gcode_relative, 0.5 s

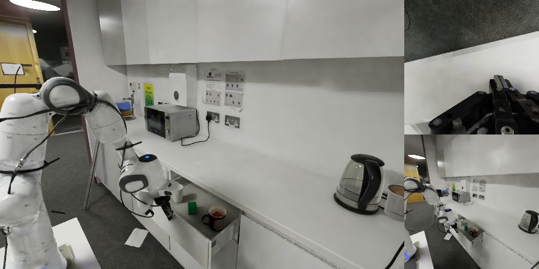R 474 -100 -83, 24 -5 -97, 20 98 0, 0. Camera 48 -762 578, 66 69 -30, 73 -69 1

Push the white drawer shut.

G91 G1 X67.0 Y1.9 Z-1.0 A-1.5 B-7.9 C2.0 S0.0
